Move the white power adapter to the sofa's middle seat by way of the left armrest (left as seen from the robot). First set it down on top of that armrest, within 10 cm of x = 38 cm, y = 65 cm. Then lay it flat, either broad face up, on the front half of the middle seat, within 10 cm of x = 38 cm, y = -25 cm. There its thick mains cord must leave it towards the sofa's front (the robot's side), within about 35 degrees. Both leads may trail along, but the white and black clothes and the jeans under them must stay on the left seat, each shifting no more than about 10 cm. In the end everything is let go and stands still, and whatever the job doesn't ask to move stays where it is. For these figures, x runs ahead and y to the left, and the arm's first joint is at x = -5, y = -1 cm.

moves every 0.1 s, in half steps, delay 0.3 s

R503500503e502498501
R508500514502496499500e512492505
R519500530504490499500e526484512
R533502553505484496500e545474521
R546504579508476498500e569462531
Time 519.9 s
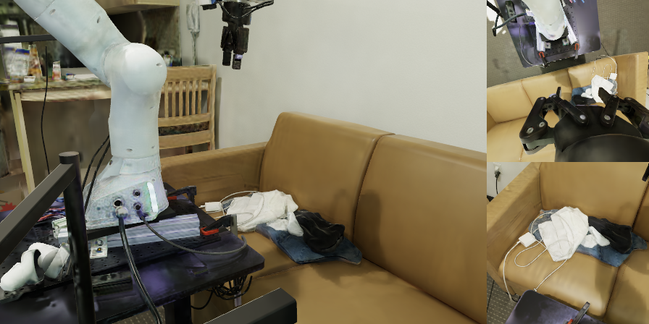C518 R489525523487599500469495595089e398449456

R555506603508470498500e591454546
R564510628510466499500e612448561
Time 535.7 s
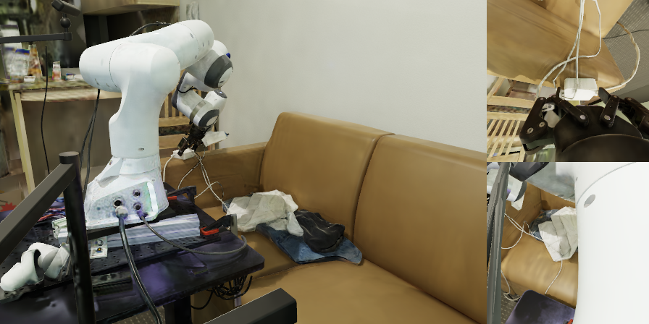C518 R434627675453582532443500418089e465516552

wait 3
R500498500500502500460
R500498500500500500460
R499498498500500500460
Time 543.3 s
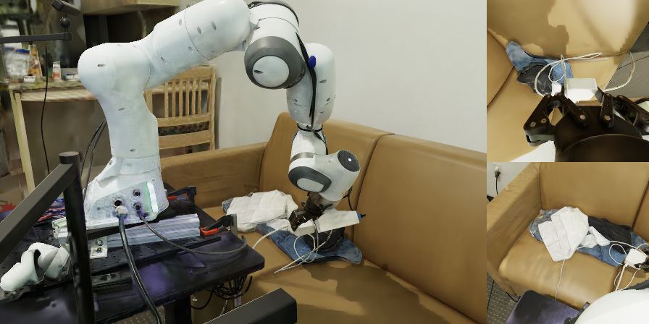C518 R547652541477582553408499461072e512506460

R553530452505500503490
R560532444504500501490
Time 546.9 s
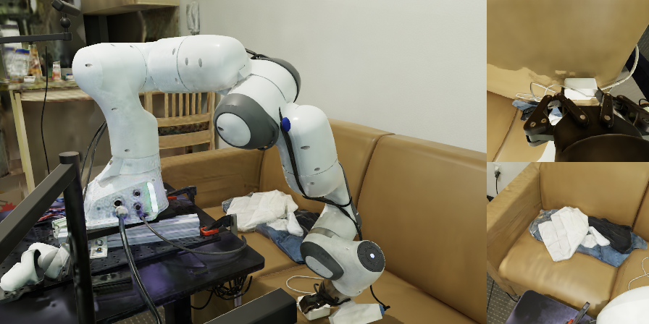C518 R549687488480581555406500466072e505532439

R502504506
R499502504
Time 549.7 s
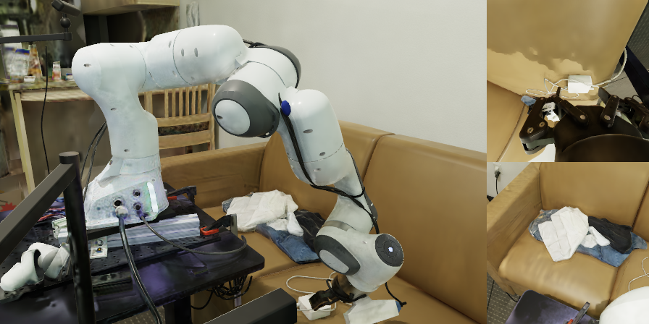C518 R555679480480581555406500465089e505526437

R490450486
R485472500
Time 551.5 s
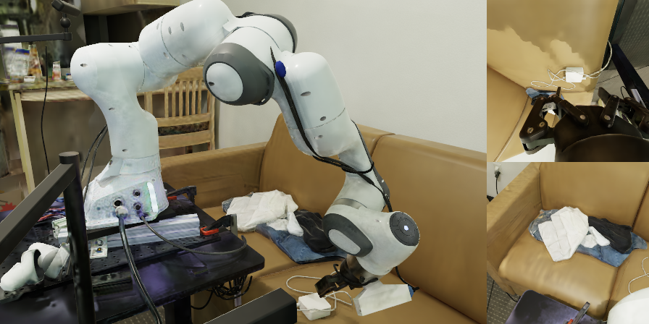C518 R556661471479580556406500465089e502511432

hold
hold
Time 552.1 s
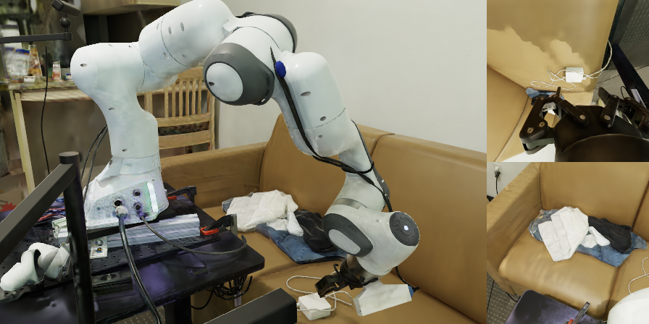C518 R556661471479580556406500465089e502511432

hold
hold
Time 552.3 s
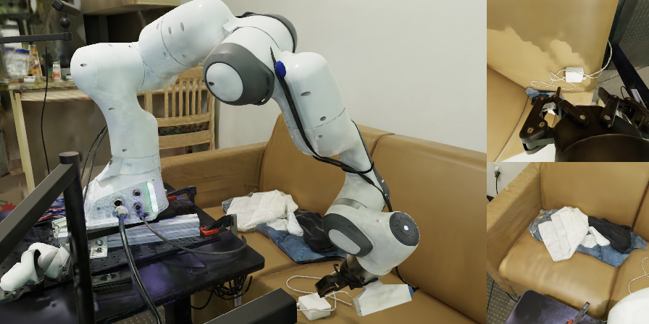C518 R556661471479580556406500465089e502511432

hold
hold
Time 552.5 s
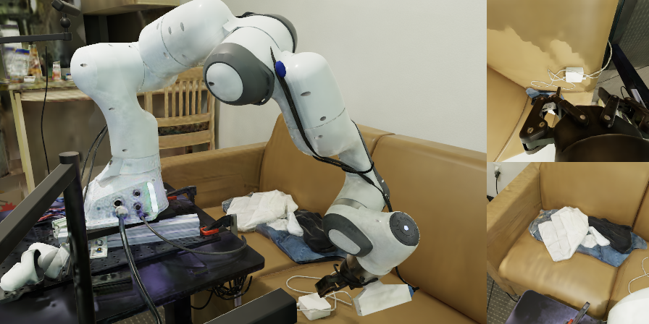C518 R556661471479580556406500465089e502511432

done
